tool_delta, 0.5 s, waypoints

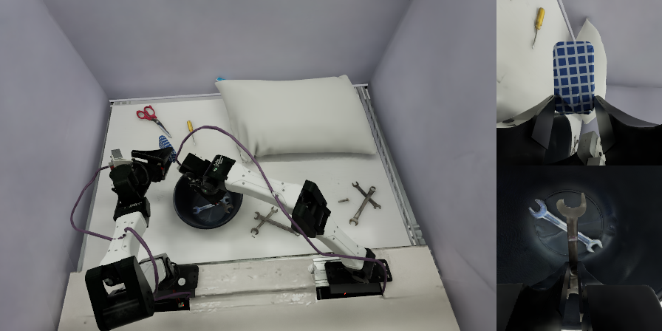R -117 883 344, -26 95 18, 56 -1 83, 12. L -272 792 458, 14 26 95, 22 -95 23, 53. Camera 969, -1 88 47, 100 1 0

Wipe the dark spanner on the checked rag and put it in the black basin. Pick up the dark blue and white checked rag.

R493496529501501498488 L509516502497504504459
